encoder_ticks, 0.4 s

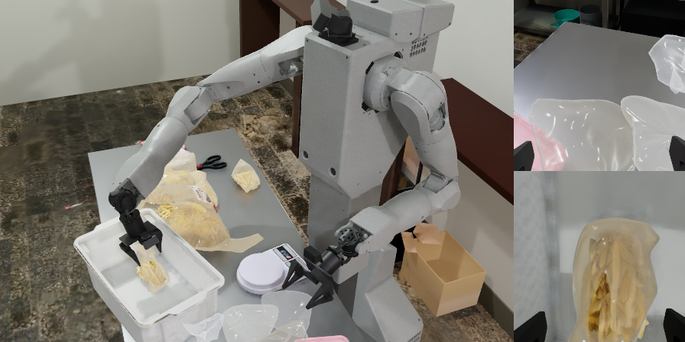R joints -54 -39 70 67 0 -23 77, 639 -207 106, -16 27 -95, 99 -1 -17, 73. L joints -30 3 4 -126 3 27 1, 448 252 183, 93 1 -37, 1 -100 -1, 89. Torso joints -135. Base. Head -42 63. Camera 1208 1014 1315, -52 -64 -56, -77 63 0
1430,1603,2849,2815,2052,1781,2920,73,1701,2079,2089,617,2084,2355,2060,89,-135,0,0,2048,1572,2766

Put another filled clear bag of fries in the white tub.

1408,1518,2816,2932,2017,1748,2960,74,1701,2079,2089,617,2084,2355,2060,89,-135,0,0,2048,1572,2766
